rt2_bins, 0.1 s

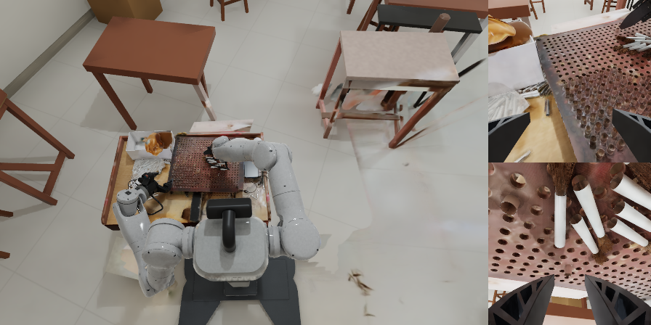R 570 116 88, 54 27 -80, -44 90 1, 30. L 382 351 113, 73 -33 -60, -41 -91 0, 89. Camera -161 -47 1291, 46 0 -89, -2 -100 -1

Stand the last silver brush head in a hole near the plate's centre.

0 121 124 140 128 128 128 57 128 128 128 128 128 128 0
